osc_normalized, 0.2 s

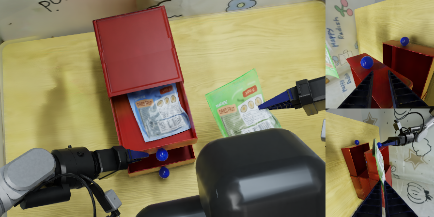R 261 -165 303, -2 91 -41, 9 41 91, 7. L 227 123 190, 0 -79 -61, -2 61 -79, 31. Camera 48 109 1266, 26 -6 -96, -21 -98 0

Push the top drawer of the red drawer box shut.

[0.000, 0.000, 0.000, 0.000, 0.000, 0.000, 1.00, 0.163, 0.006, 0.000, -0.005, -0.036, 0.048, 0.42]
